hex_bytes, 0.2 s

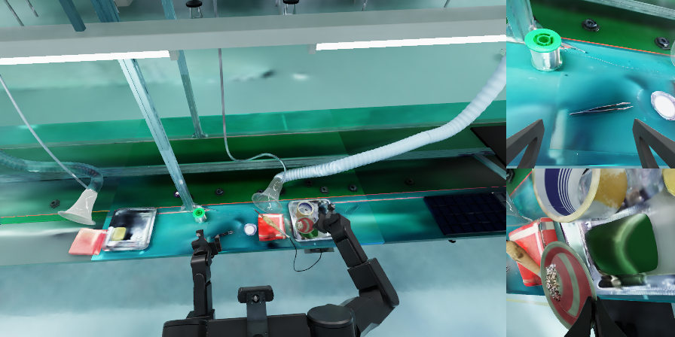R 282 1117 542, -46 84 29, 81 53 -25, 3. L -229 1111 482, 4 53 85, 98 -18 7, 81. Camera 1228, -1 77 63, 100 2 0

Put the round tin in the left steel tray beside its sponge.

7AD7468218257E77AFFFF8038587EC7B378E78B468
